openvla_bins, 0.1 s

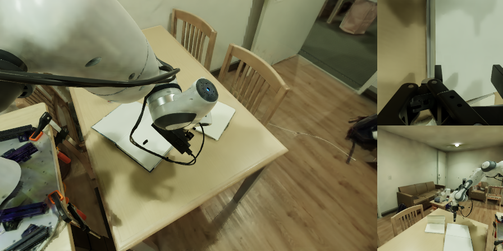R -70 31 784, -35 35 87, -74 -68 -2, 58. Camera 722, 1 -61 -79

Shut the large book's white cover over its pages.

120 118 136 109 144 137 200
